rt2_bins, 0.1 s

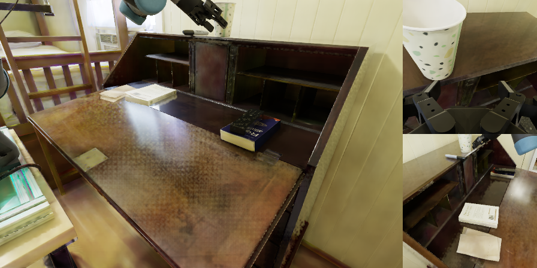R 694 -159 287, 72 -37 -59, -35 -93 15, 85. Camera 70 -665 294, 65 59 -47, 68 -73 2

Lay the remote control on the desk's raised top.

0 122 107 112 129 144 136 1
